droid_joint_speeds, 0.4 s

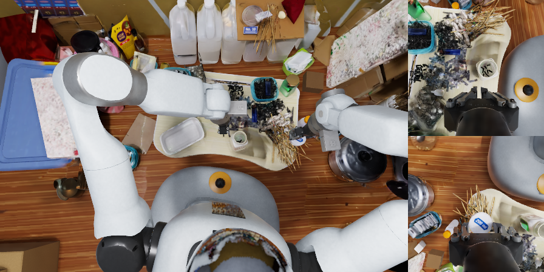R joints -106 -66 36 113 -30 32 -7, 382 -263 168, 0 0 -100, -25 97 0, 56. L joints 125 75 -69 -108 -97 30 11, 389 1 136, 2 -21 -98, -99 -10 0, 10. Camera 112 54 1128, 23 3 -97, 13 -99 0

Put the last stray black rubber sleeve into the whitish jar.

[0.00, 0.00, 0.00, 0.00, 0.00, 0.00, 0.00, 0.85, 0.29, 0.08, 0.15, 0.13, 0.03, -0.20, -0.20, 0.90]
